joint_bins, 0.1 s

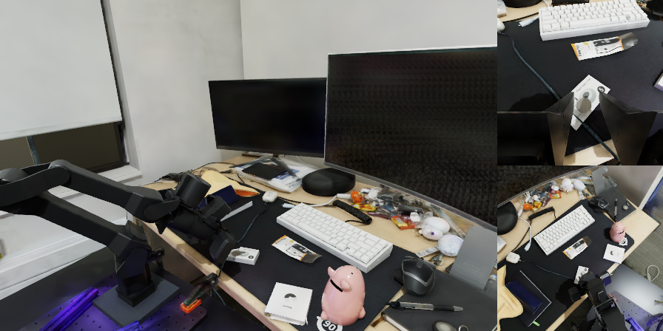R joints -29 45 8 -3 0 1, 219 -120 60, 68 -37 -63, -49 -87 -1, 31. Camera -295 -565 508, 75 56 -33, 58 -81 -5

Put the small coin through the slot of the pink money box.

130 130 127 131 130 128 93
